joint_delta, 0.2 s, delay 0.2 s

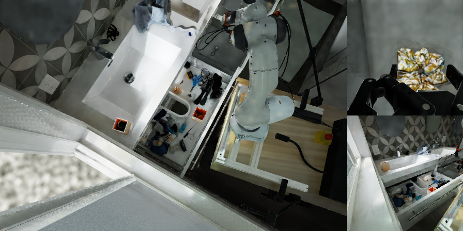R joints -59 55 -14 -97 17 145 19, 173 -598 -223, -8 8 -99, 98 -17 -9, 84. Camera 303 345 1194, 7 -20 -98, -94 -33 0

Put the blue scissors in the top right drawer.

R554338458388484445516464
